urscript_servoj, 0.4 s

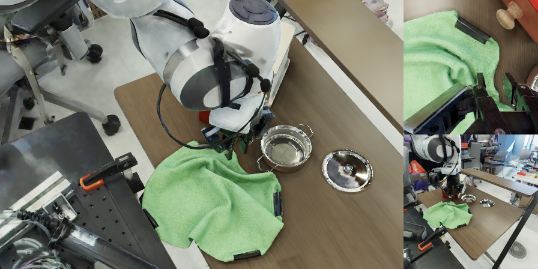R joints 14 34 -5 -124 6 156 96, 541 80 51, -2 -1 -100, 100 -3 -2, 25. Camera 236 -362 862, 27 51 -82, 89 -46 0
servoj([0.2493, 0.5901, -0.0948, -2.1654, 0.1090, 2.7304, 1.6785])
rq_move(179)

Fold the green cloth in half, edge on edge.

servoj([0.2380, 0.6674, -0.0807, -2.1371, 0.1198, 2.7998, 1.6685])
rq_move(177)
